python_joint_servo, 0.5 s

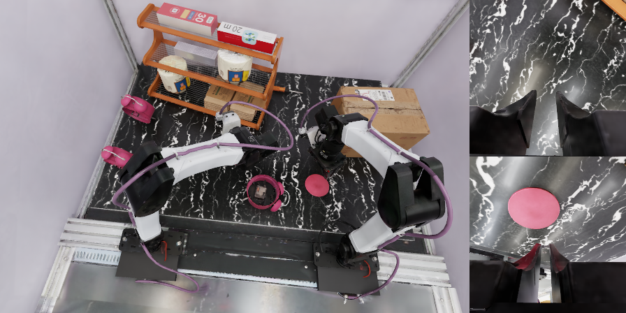R joints 16 98 68 -61 3 -18, 255 -250 82, 1 -5 -100, 57 -82 5, 9. L joints -54 105 80 -65 -49 -78, 280 101 129, 62 43 -66, 47 -87 -13, 28. Camera -114 46 882, 45 2 -89, 7 -100 1
right.servo_j([0.286, 1.704, 1.180, -1.065, 0.049, -0.319])
right.gripper.move(0.009)
left.servo_j([-0.946, 1.825, 1.392, -1.126, -0.851, -1.368])
left.gripper.move(0.028)

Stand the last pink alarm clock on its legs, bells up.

right.servo_j([0.208, 1.474, 1.129, -0.956, 0.068, -0.327])
right.gripper.move(0.000)
left.servo_j([-1.119, 1.944, 1.578, -1.266, -0.761, -1.379])
